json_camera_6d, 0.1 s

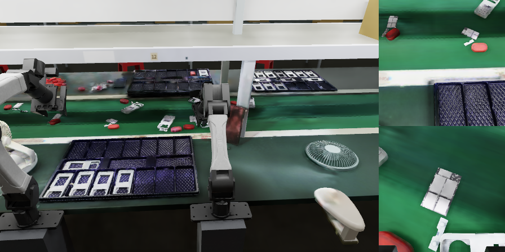R 61 -6 1389, -27 42 87, 90 -21 38, 28. L -528 -45 1048, -2 24 97, 100 -2 2, 73. Camera 677, 0 -88 -48
{"right": {"position": [0.061, -0.006, 1.389], "rotation": [-0.344, -0.882, 0.322, 0.900, -0.211, 0.381], "gripper": 0.028}, "left": {"position": [-0.528, -0.045, 1.048], "rotation": [-0.028, -0.971, 0.238, 0.999, -0.024, 0.023], "gripper": 0.073}}

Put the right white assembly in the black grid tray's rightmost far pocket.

{"right": {"position": [0.061, -0.006, 1.389], "rotation": [-0.345, -0.881, 0.325, 0.900, -0.212, 0.381], "gripper": 0.028}, "left": {"position": [-0.528, -0.045, 1.048], "rotation": [-0.028, -0.971, 0.238, 0.999, -0.024, 0.023], "gripper": 0.073}}
